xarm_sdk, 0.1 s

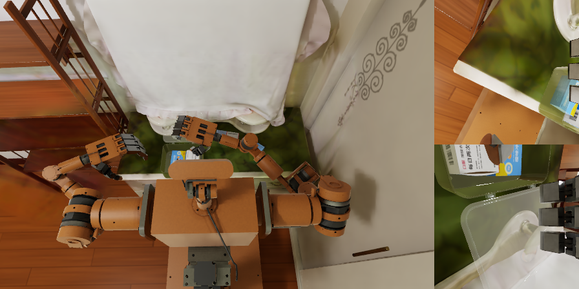R 443 111 136, 15 11 -98, -91 -38 -18, 65, tips -131 -47 136, -166 -121 132, -144 -151 130, -119 -175 117. L 300 427 151, -21 9 -97, 94 -25 -23, 115, tips -132 40 142, -207 171 112, -182 200 111, -151 224 101. Camera -197 -43 1270, 48 1 -87, -2 -100 -2
right.set_servo_cartesian([442.9, 110.5, 136.0, -169.4, 2.5, -67.0])
right.set_gripper_position(484)
right.move_thumb(-131.1, -47.3, 136.4)
right.move_index(-166.3, -120.8, 131.6)
right.move_middle(-144.4, -150.7, 129.5)
right.move_ring(-118.8, -175.0, 116.8)
left.set_servo_cartesian([299.5, 426.8, 151.2, -166.9, -1.7, 74.4])
left.set_gripper_position(805)
left.move_thumb(-131.8, 39.9, 142.1)
left.move_index(-207.3, 170.7, 112.4)
left.move_middle(-181.6, 200.4, 111.1)
left.move_ring(-151.5, 223.8, 100.6)

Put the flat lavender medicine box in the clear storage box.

right.set_servo_cartesian([455.8, 82.7, 136.2, -170.0, 6.9, -79.0])
right.set_gripper_position(529)
right.move_thumb(-130.8, -45.7, 137.6)
right.move_index(-173.1, -125.9, 131.1)
right.move_middle(-151.1, -156.1, 128.8)
right.move_ring(-125.2, -180.6, 116.1)
left.set_servo_cartesian([299.5, 426.8, 151.1, -166.9, -1.7, 74.4])
left.set_gripper_position(799)
left.move_thumb(-131.7, 39.9, 142.1)
left.move_index(-207.3, 170.6, 112.3)
left.move_middle(-181.7, 200.5, 111.1)
left.move_ring(-151.3, 223.7, 100.8)
